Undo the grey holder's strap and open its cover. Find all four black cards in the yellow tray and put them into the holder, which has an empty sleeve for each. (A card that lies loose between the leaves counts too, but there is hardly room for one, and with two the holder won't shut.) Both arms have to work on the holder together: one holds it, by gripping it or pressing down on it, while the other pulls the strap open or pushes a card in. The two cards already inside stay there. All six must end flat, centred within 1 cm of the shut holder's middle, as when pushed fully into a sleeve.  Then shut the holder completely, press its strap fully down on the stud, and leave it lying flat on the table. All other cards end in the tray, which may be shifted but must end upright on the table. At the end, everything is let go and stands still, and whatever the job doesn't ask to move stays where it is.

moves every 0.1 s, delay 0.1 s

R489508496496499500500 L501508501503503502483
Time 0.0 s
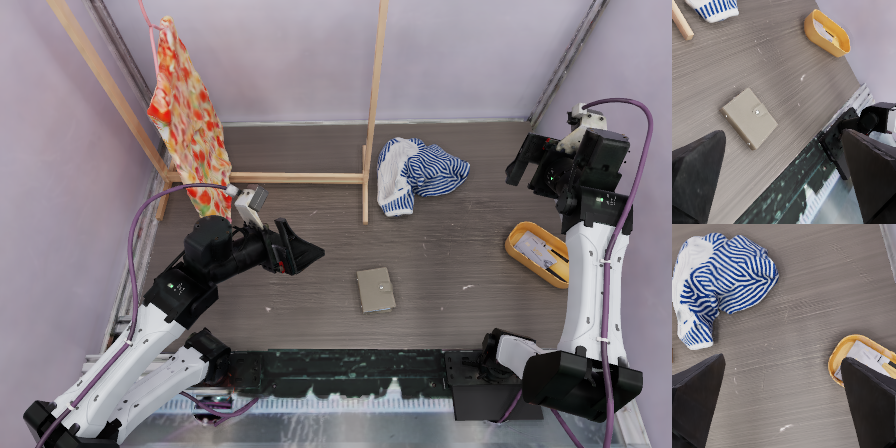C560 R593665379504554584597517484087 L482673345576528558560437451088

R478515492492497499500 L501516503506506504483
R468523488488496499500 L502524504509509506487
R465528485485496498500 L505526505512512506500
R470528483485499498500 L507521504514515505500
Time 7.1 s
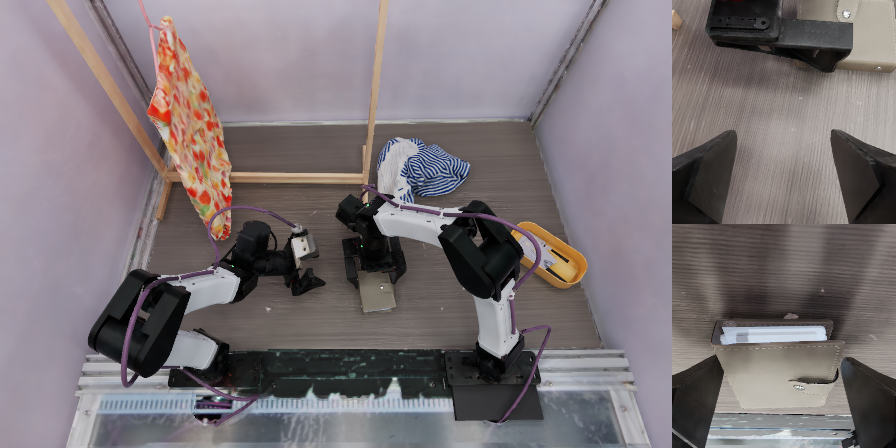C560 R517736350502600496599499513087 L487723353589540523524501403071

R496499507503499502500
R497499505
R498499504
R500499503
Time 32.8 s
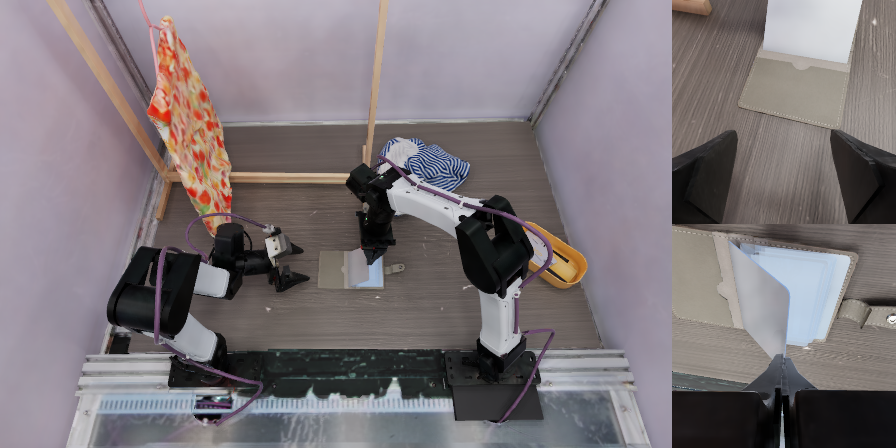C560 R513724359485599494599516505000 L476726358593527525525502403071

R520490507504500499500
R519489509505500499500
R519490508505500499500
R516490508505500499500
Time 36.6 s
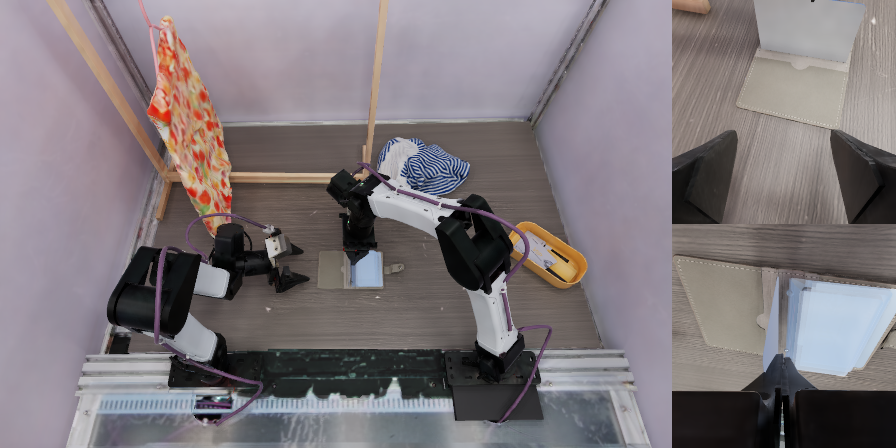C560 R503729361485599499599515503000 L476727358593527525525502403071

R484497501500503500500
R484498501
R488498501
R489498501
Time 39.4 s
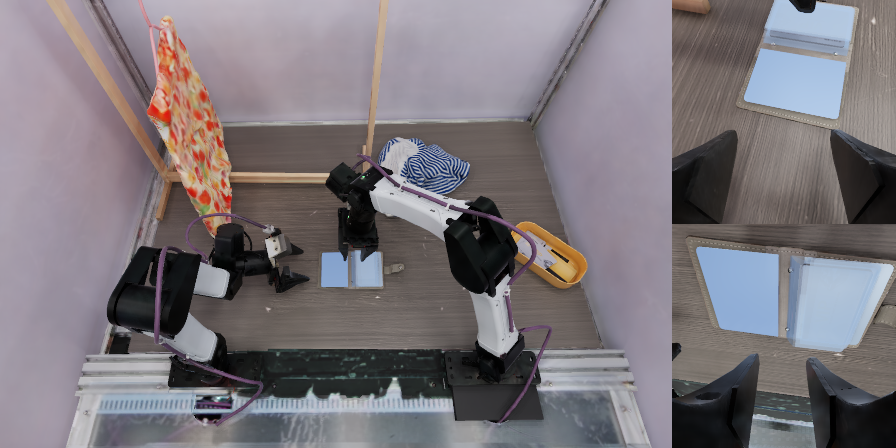C560 R504722361486599501599514503036 L476727358593527525525502403071

R540487499504490500500
R540487499505489500500 L503501501500503499500
R540486499506488501500 L506502501500506498500
R549487496505486500500 L508503502500508497500
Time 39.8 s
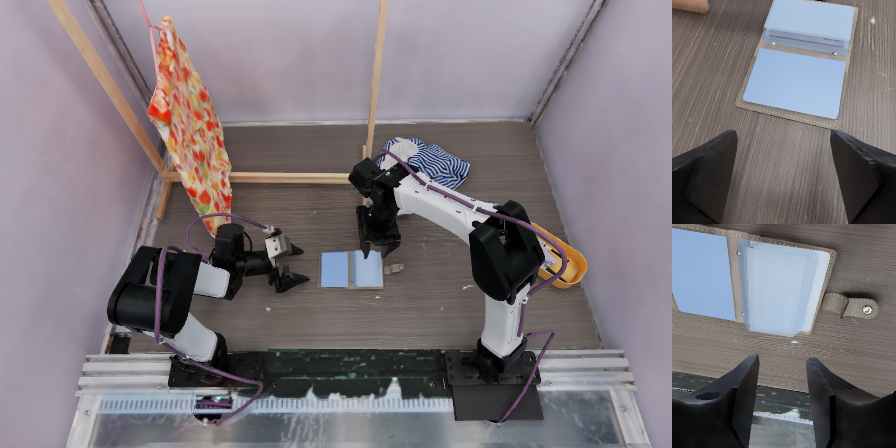C560 R517718360487599502598513512036 L477727357593527524525501403071

R540487500505489501500 L508498505503507497500
R539486501506488502500 L511495507505509496500
R541489498506487501500 L513495507505511495500
R549491494505486500500 L516498507505514495500
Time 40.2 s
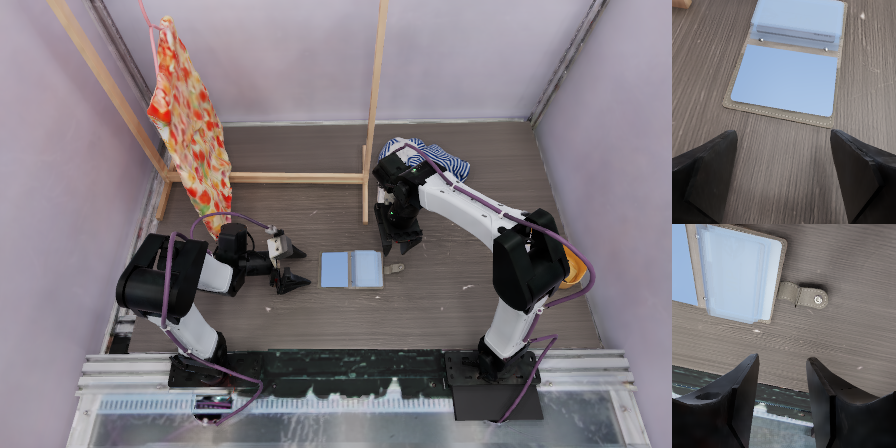C560 R528715361486599505597513520036 L478730357595526518519497402071

R539490497505489501500 L514497505505512495500
R538490497505488501500 L514498502505511496500
R540494494504487500500 L514500498503511496500
R548497492504486500500 L515501500503511496500
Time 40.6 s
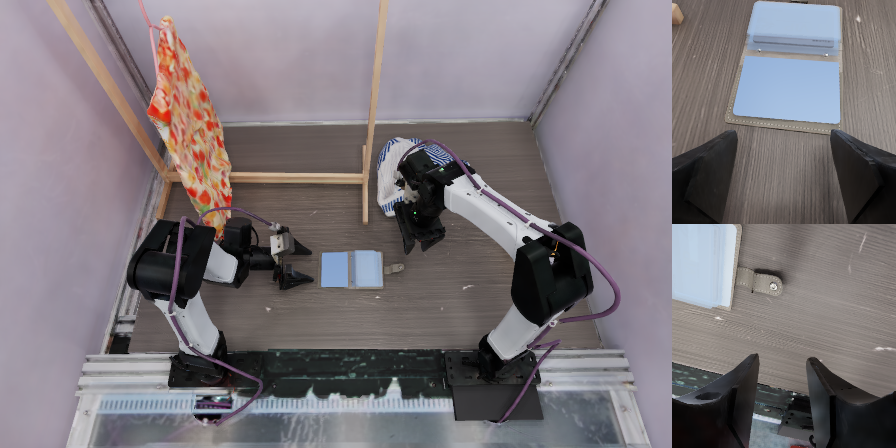C560 R539712361485599509596512526036 L480731359597523511512499401071

R538497493503488501500 L513499501503509497500
R537498492504487501500 L510499501503507497500
R536500491504485501500 L509499500503506498500
R544504489503485501500 L509501500502505498500
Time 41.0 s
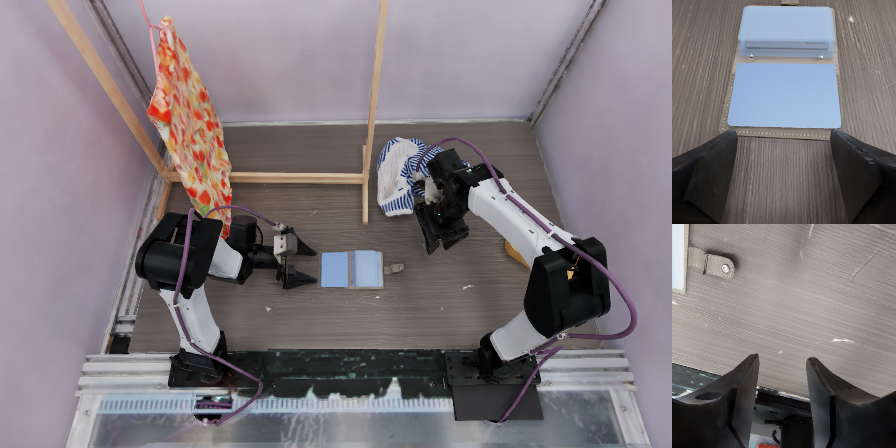C560 R552711360487598511593509535036 L483732358598520505505499400071

R535502493503488502500 L509499501503505498500
R533503494504487502500 L508497501503504498500
R533505492504485503500 L507495502503503498500
R539507490504484503500 L506495502503503498500
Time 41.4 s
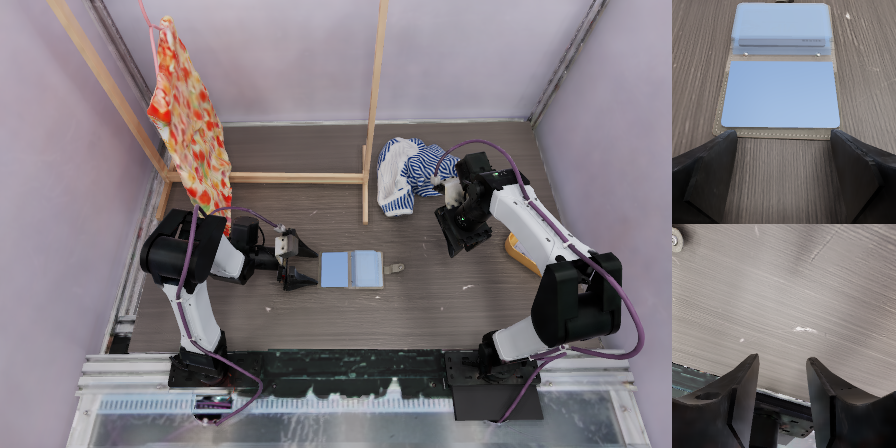C560 R564712359487598512591507542036 L483734358598520503503499400071

R532504494505487503500 L506495502502503499500
R530504496506485503500 L506496501501503499500
R530505495506484503500 L505497500
R537507494506483503500 L503499499
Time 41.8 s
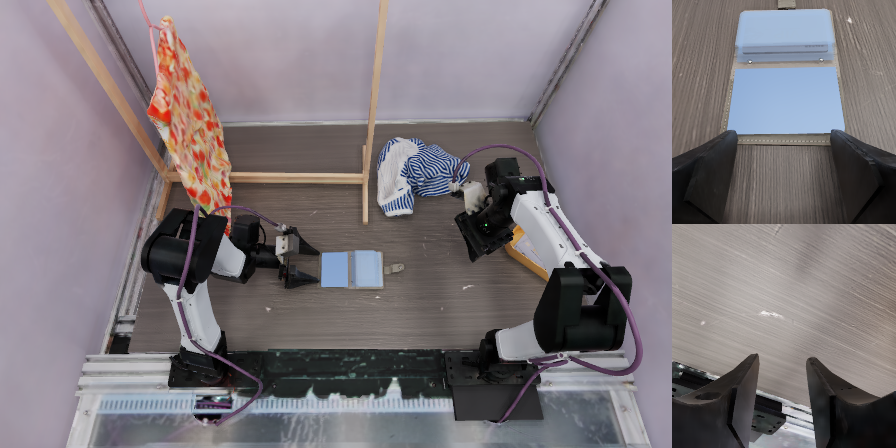C560 R576713358486598512587506549036 L484732359598519502502502400071

R530506496506487503500 L501500498
R529505497506485503500
R529506497507484503500
R536507496507483503500
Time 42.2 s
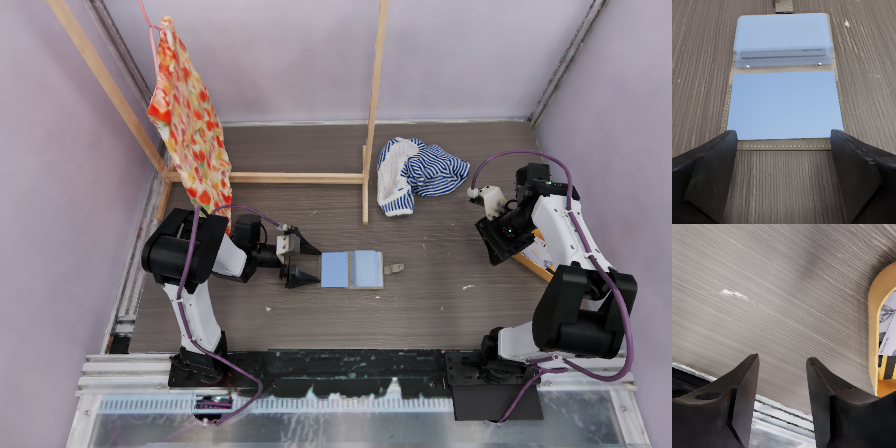C560 R588714356485598514583505555036 L485732359598518501500502400071

R528507496506486503500
R527509497505485503500
R525511499505484504500
R527512500505485504500
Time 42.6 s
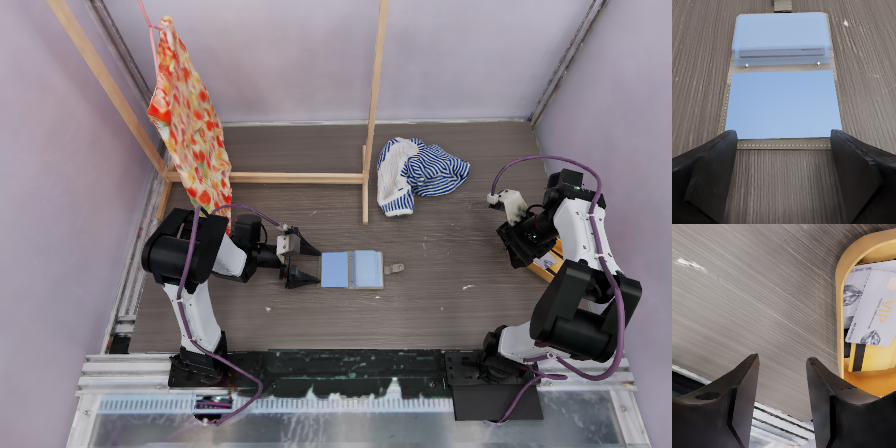C560 R599715355484597516579503562036 L485732358598519501500501400071

R522508501505488504500
R516506507506488503500
R513504511507489503500
R514504512508491503500
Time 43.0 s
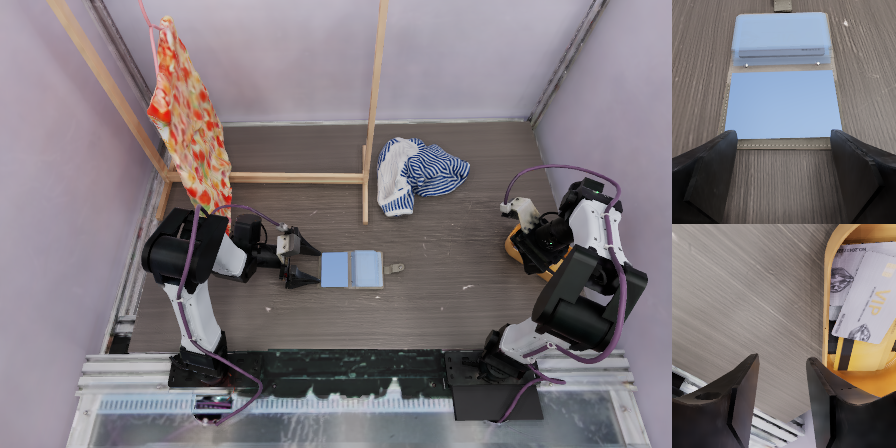C560 R607719353481597514573505568036 L485732358598519501500501400071

R513504511507493502500
R510502511507494502500
R507502513507495502500
R506502513507496502500
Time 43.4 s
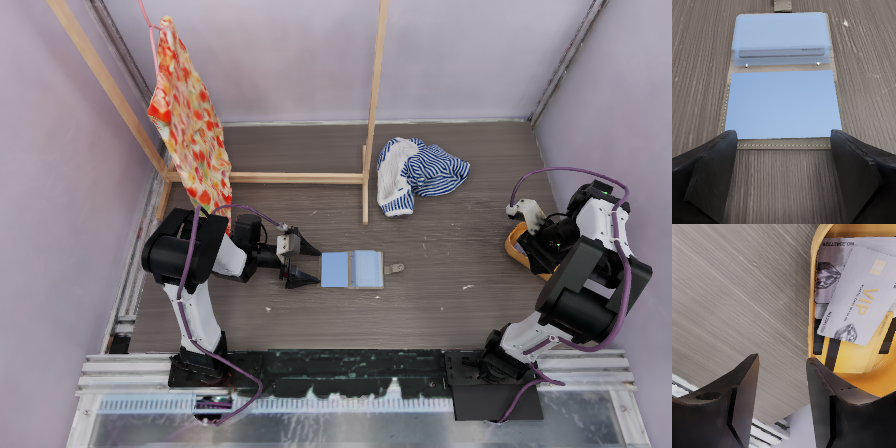C560 R611720354480597514570504571036 L485732358598519501500501400071

R505504514506496503500
R504504513506497503500
R503503513506497503500
R502501511506498502500
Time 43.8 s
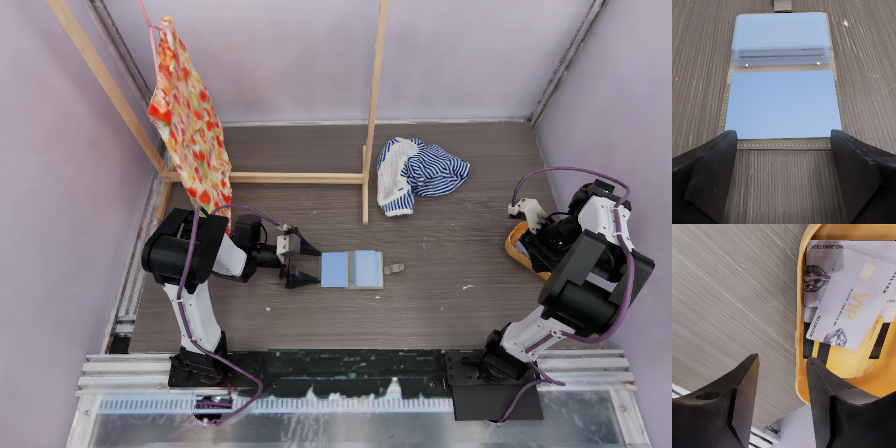C560 R613722356480597514569504572036 L485732358598519501500501400071

R500498509506498502500
R500498508506498502500
R499498507506498503500
R499498507506498503500
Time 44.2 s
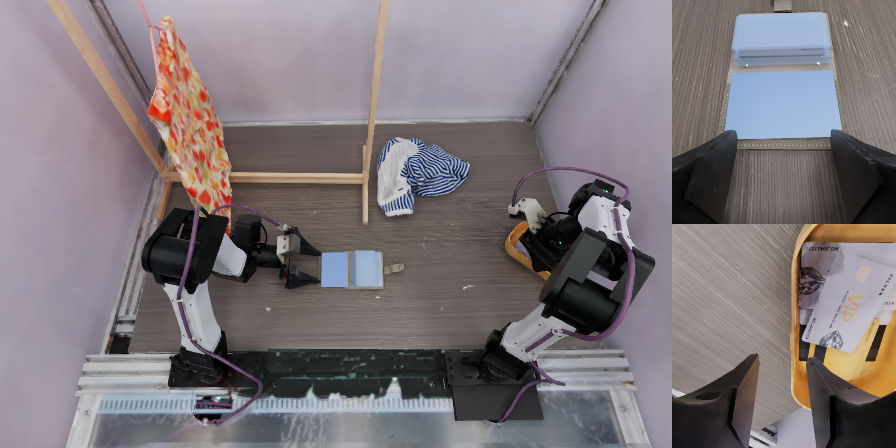C560 R613723357480597514569504572036 L485732358598519501500501400071

R499498506505499502500
R499498504503499502500
R499498503
hold
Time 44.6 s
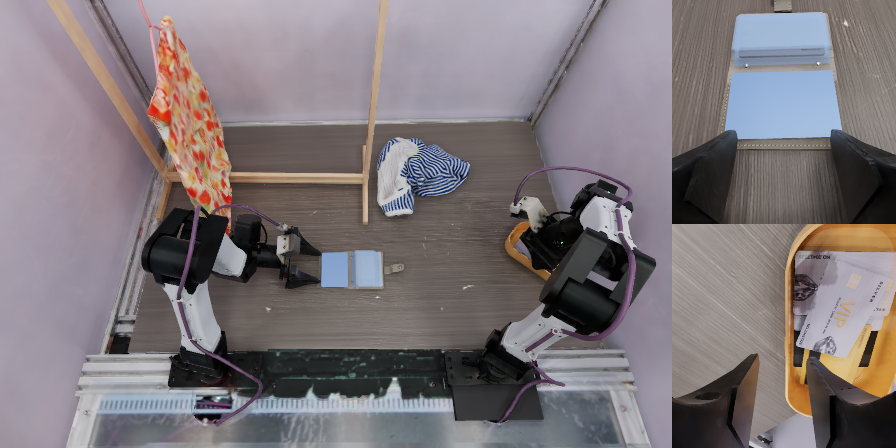C560 R613723358477596518568502573036 L485732358598519501500501400071

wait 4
R500500498
hold
hold
R501502498
R502502498
R503507497
R503511497
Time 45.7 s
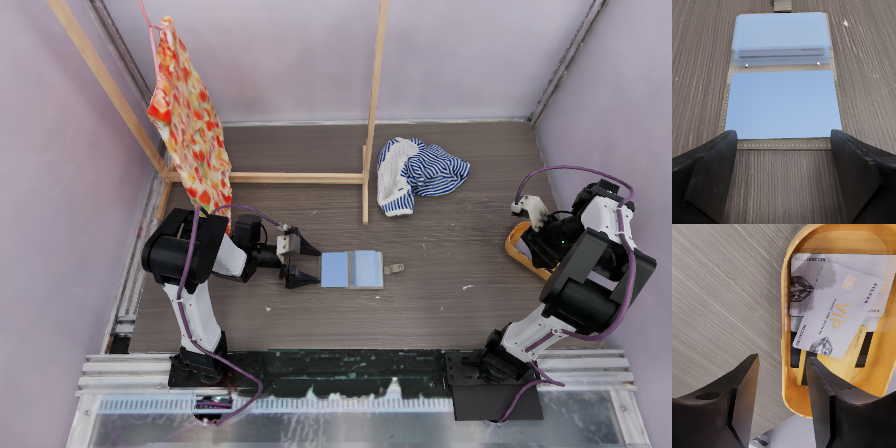C560 R613722359477595519568501573036 L485732358598519501500501400071

R502516497
R500521497
R499523496
R498521495
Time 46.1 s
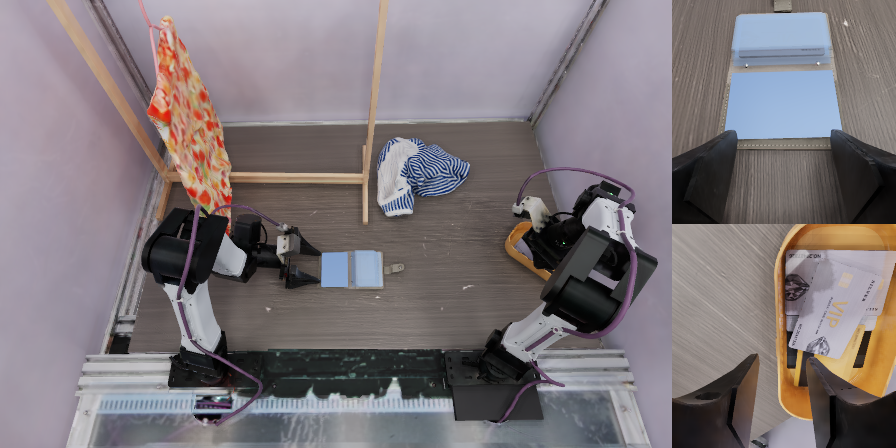C560 R615724359477595520568501573036 L485732358598519501500501400071

R498518496
R498517496
R498518496
R497519495
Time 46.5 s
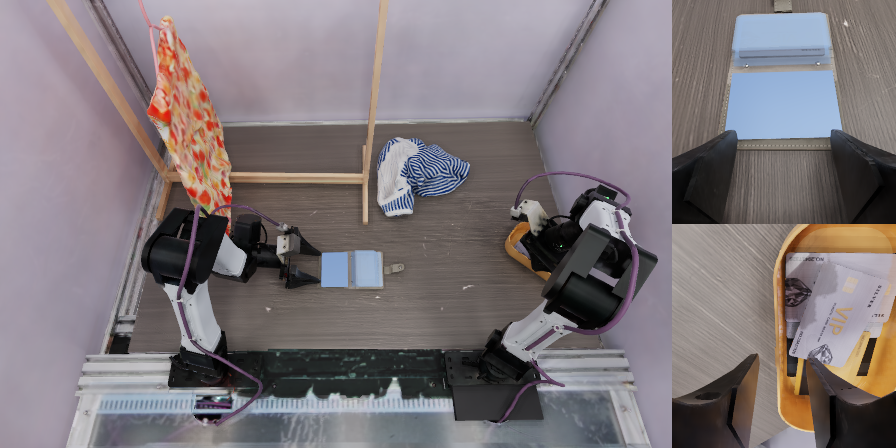C560 R615727359478595520568501573036 L485732358598518501500501400071

R497518495
R497515495
R497512495
R497510495
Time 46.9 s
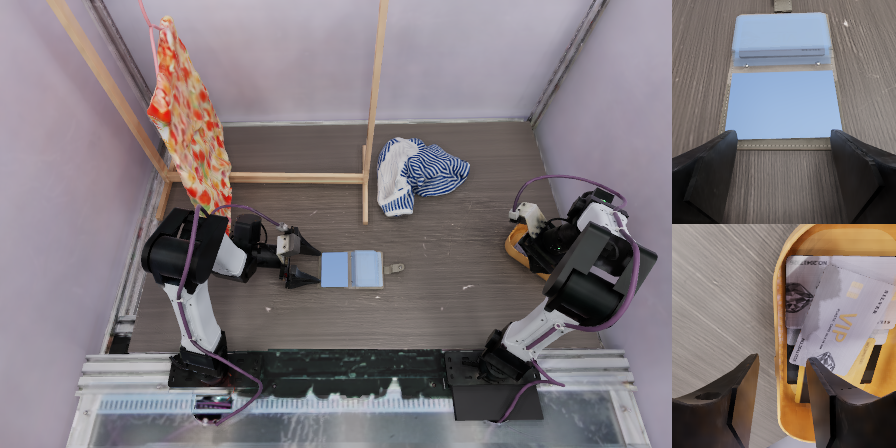C560 R615729359477595520568501573036 L485732358598518501500501400071

R497509494
R496510494
R496510494
R496508494
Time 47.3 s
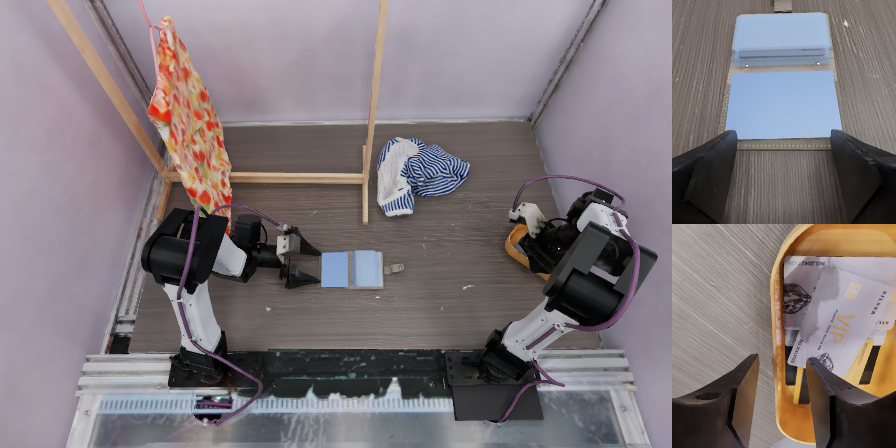C560 R615730359478595520568501573036 L485732358598518501500501400071

R498505497
hold
hold
hold
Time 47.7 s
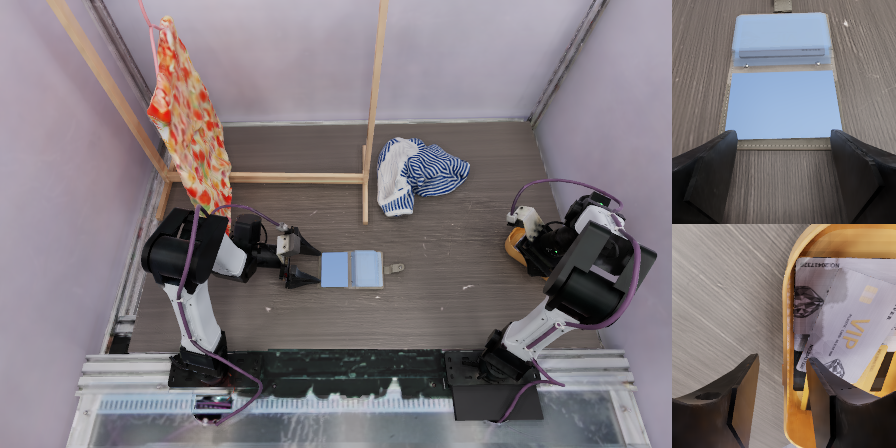C560 R614732358477595519568502573036 L485732358598518501500501400071

R500500499500500499464
R500500499500500499464
R500500499500500499475
hold
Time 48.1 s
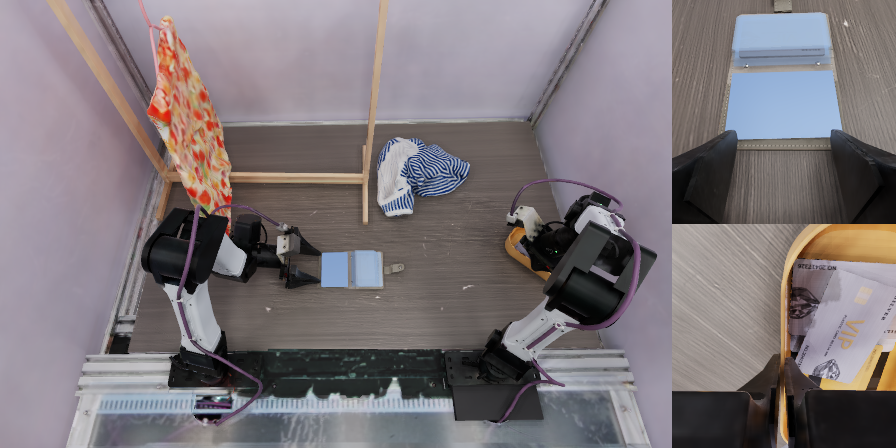C560 R614732358477595520568501574004 L485732358598518501500501400071

R499500498
R499500498
R498494498
R498488497499500500498
R492483495499496500498
R487479494499492500498
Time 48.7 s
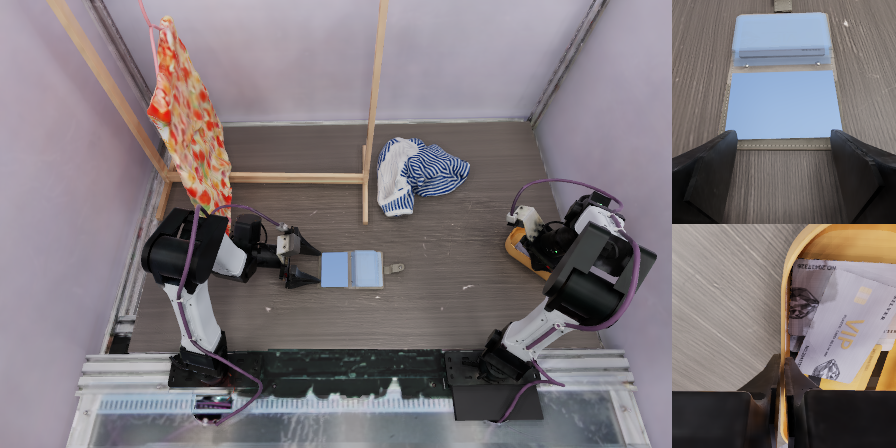C560 R614731358478595520568500574003 L485732358598519501500501400071

R476481492499485500499
R469483492500478500499
R465486493501473500499
R463490490501471500499
